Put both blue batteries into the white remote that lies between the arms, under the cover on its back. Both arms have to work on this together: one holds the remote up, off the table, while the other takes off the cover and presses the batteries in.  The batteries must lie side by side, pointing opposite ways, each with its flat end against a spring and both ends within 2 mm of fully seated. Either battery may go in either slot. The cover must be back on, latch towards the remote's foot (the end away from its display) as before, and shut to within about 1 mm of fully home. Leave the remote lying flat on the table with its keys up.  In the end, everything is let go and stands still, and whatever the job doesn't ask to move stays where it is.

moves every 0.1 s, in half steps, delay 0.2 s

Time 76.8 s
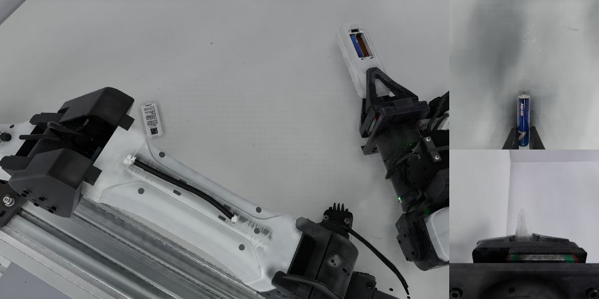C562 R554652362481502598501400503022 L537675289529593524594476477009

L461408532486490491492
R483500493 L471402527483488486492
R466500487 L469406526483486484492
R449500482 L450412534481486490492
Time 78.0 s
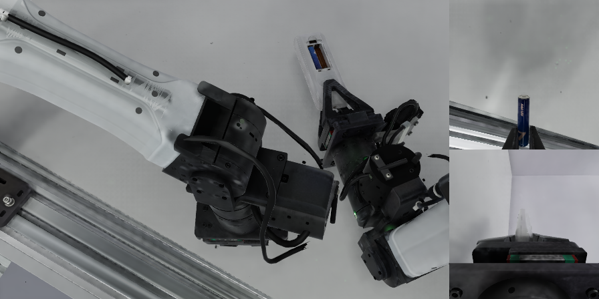C562 R537652356478503598501400503022 L509658306515599508599486494009

R452500474500506500490 L474434562490490498492
R444500476 L476432561490494498492
R446500479 L479432561491496500492
R439500479500506500490 L480428572488496502492
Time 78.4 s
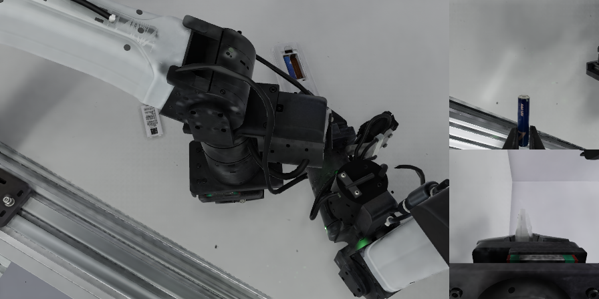C562 R527652351478503598501400503022 L507652317512599503599488505009

R448500483 L488430563493496499492
R439502479 L494420565491498496492
R439506480 L492420561492498498492
R431508478497506499490 L488418570488498499492
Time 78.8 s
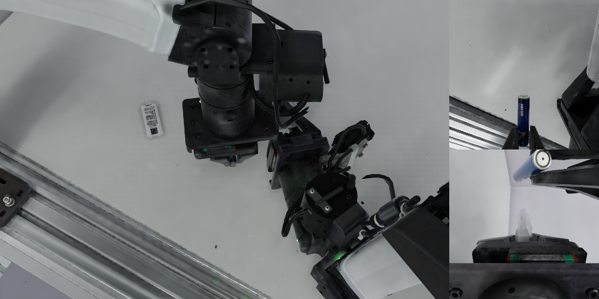C562 R520651348479501598501400502022 L504649326506600497599494511009

R442510481 L488432563493498499492
R441510479 L485444560491498505492
R449510482495504496490 L482454551490498510492
R450510484495504496490 L485456549490498510492
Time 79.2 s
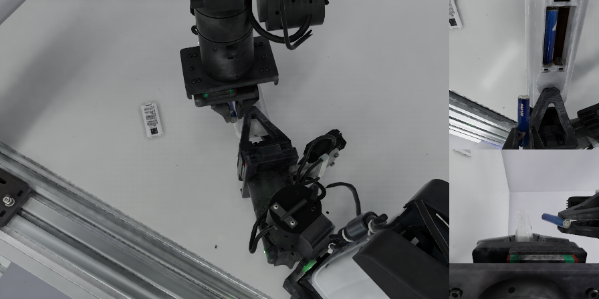C562 R510650345479500598502400500022 L504640337507599492598494516009

R465510489495504496490 L486462537493498508492
R477514492495502496490 L484482520
R490514498495502496490 L487498505
R496512500495502496490 L492508502502506499492
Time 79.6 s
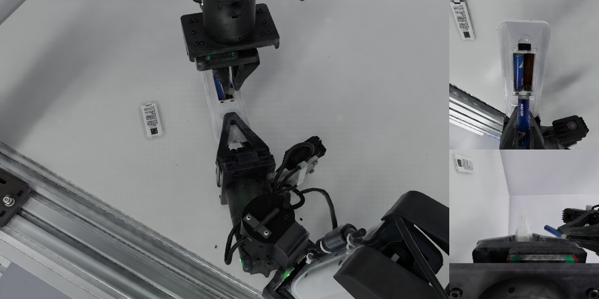C562 R503650342480500598503400500022 L503637346502599487598501521009

R493512499 L493510504502506499492
R493510499 L497508504503504494492
R494508501 L504502507504504491492
R496506500 L505504509504504491492
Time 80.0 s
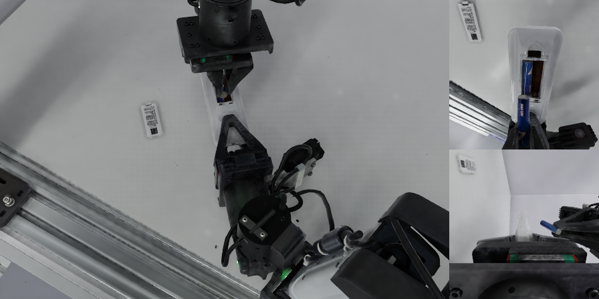C562 R503651341481501598502400501022 L501639346498599484598505520009

R495504498 L507496512506504490492
R496502497 L507496512506502490492
R496500497 L506492511506502490492
L505486509506502490492
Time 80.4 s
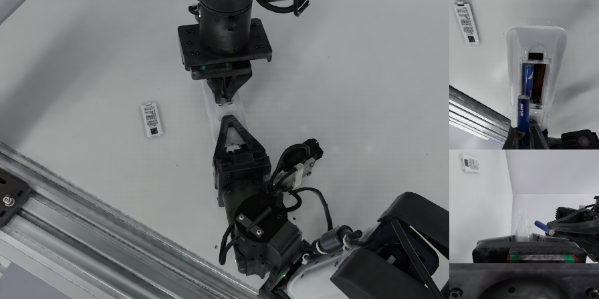C562 R503652342481502598500400503022 L500643346497599484598506519009

L505482509506502490492
L505478509506502490492
L502478508504502491492
L502478508505502493492
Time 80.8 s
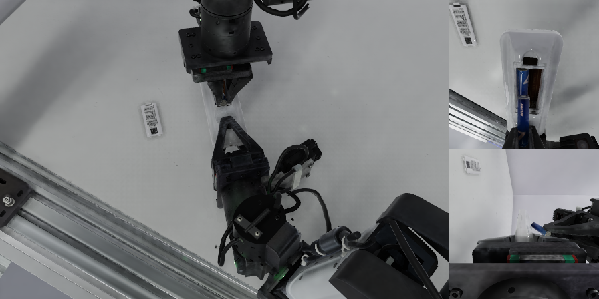C562 R502652342481503598500400503022 L501644346498599484598505519009

L501478506505502493492
L500478504505502493492
L502480504503502494492
L501488502
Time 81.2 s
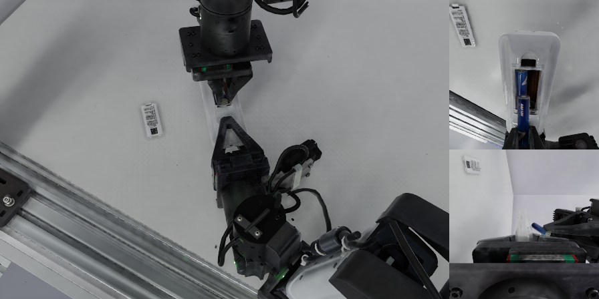C562 R502652342481503598500400503022 L501644347499599484598504519009

hold
L499504503
L501504502
L501504502
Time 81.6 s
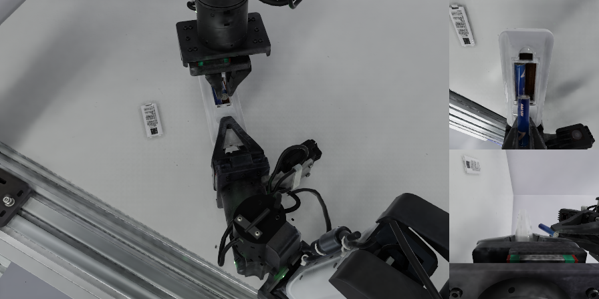C562 R502652342481503598500400503022 L501641347502599485598501518009

L501504502
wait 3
L506512508
L511520512
L514522513
L511528512
L508530511
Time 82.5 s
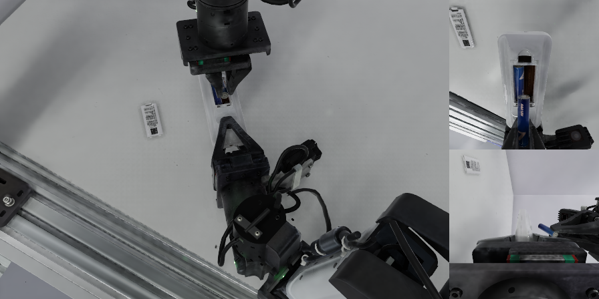C562 R502652342481503598500400503022 L501642348502599486598501518009

L506526508
L501530506
L497534504
L496534502
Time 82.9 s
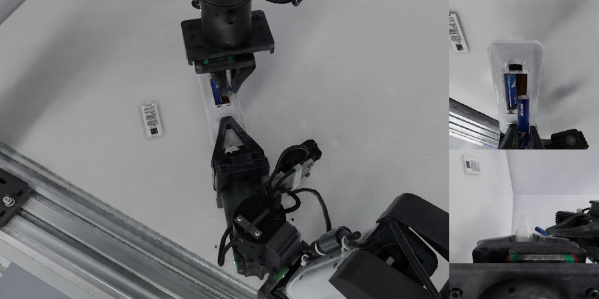C562 R502652342481503598500400503022 L503643349503599486598499518009

L496532502
L498530501
L496530502
L498526501
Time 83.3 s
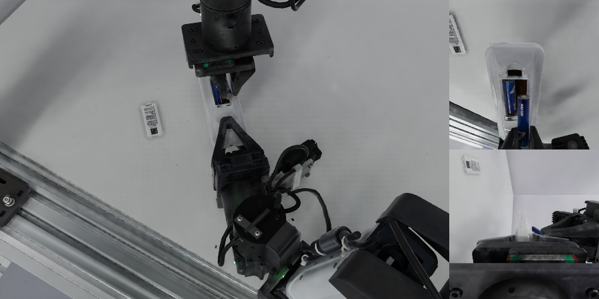C562 R502652342481503598500400503022 L503645349503599486598499518009

L496522502
L496520502
L496520502
L496520502
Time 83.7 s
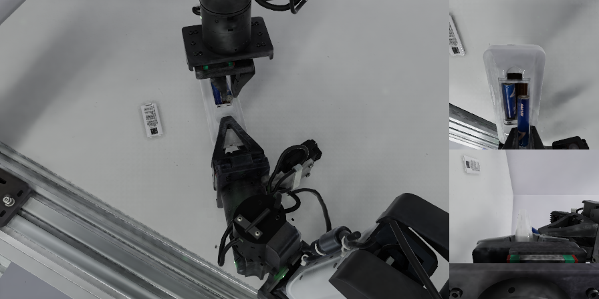C562 R502652342481503598500400503022 L503646349503599486598499518009

L498520501
L498516501
L500508500
hold
hold
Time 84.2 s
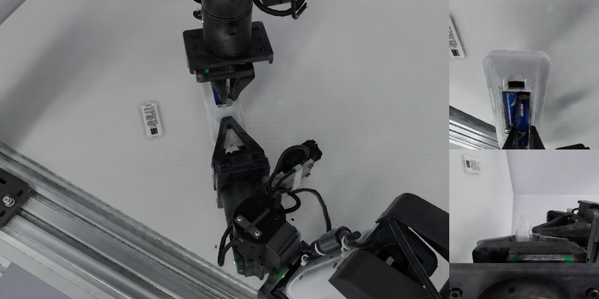C562 R502652342481503598500400503022 L502648350501599486598501518009

L499500503
L498500505
L497500511
L495500516
L496500518
L497500511
L498500505
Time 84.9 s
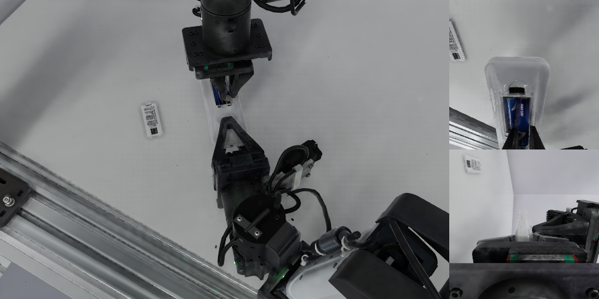C562 R502652342481503598500400503022 L502648351502599486598501518009

L497500504
L499500503
L498500505
L498500505
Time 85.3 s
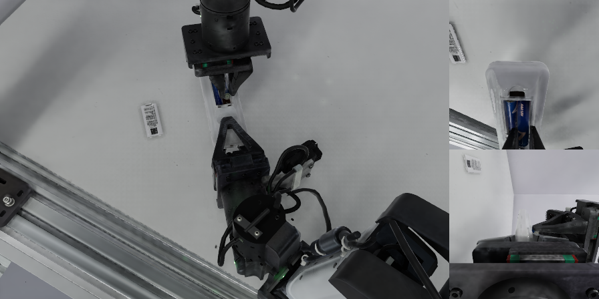C562 R502652342482503598500400503022 L502649352502599485598501518009

L499500503
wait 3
R500496500 L499498503
R500496500 L499498503
R500496500 L499496503
R500494500 L500496500502500499508
R500496500 L501498497
R500496500 L501498497502500499509
R500496500
R500496500
R500496500
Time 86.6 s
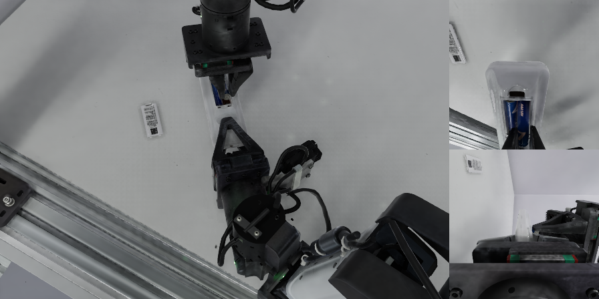C562 R502653342481503598500400503022 L502649352501599485598501518009

R500496500
R500496500
R500496500
R500496500 L501498497502500499514
L502496499
L501496497502500499496
R500506500 L502496495499500498488
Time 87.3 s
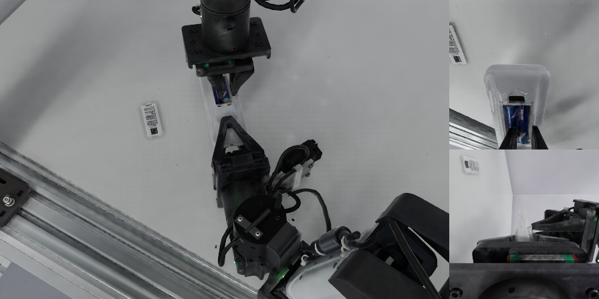C562 R502652342482502598501400502022 L502649352501599486598502518018

R500506500 L502496495499500498493
R501506502 L498496496
R501506502 L498496496
R501506502 L498498496
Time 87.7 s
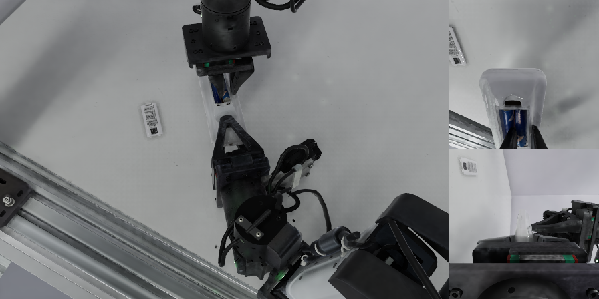C562 R502651341481501598501400502022 L502649352501599486598501518012

R501506502 L498496496498500501510
R501506502 L499496498498500501510
R501506502 L499490498498500501508
R501506502 L498484496
R500506500 L500482491
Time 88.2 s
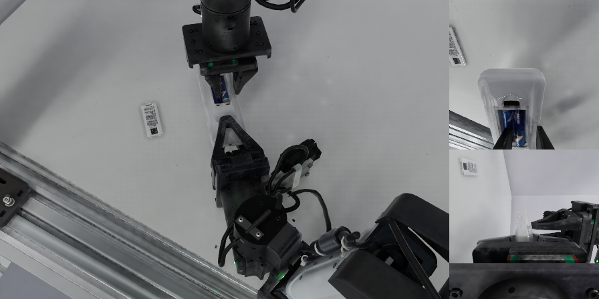C562 R502651341481501598501400502022 L502649352501599486598501518021

R500506500 L501482486
R502506499 L508484485
R502508499 L509484486
R502506499 L509484491
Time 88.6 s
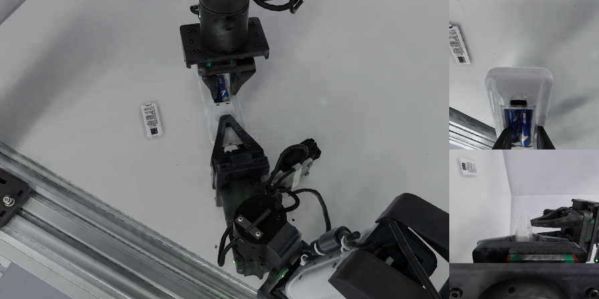C562 R502651342481501598502400501022 L501649352499599486598503518022

R502506499 L508484494
R502506499 L507484496
R502504499 L507484496
L507486496
